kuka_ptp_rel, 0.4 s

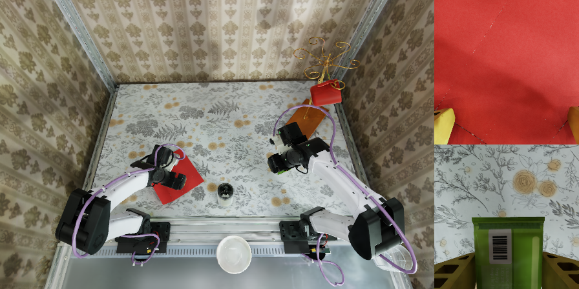R joints 22 66 50 -54 0 0, 229 -212 113, 30 12 -95, 38 -93 0, 48. L joints -21 70 27 -29 0 0, 214 225 11, 30 -11 -95, -34 -94 0, 93. Camera -160 6 933, 50 2 -87, 0 -100 -2

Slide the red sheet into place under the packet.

R: GRIP(45.1)
L: PTP_REL {A1 -3.88, A2 5.07, A3 3.22, A4 2.01, A5 0.15, A6 0.29}
